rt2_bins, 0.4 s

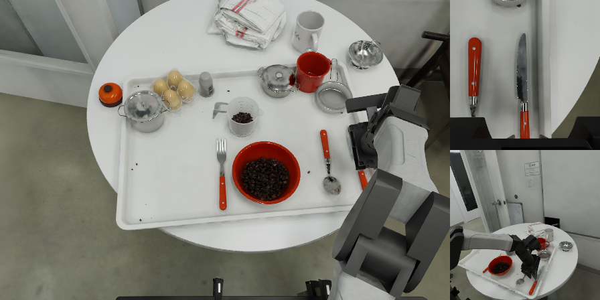R 475 -272 64, 30 -16 -94, 6 -98 18, 31. Camera 154 71 803, 45 0 -89, -1 -100 0

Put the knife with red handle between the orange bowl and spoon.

0 129 122 109 127 130 128 146
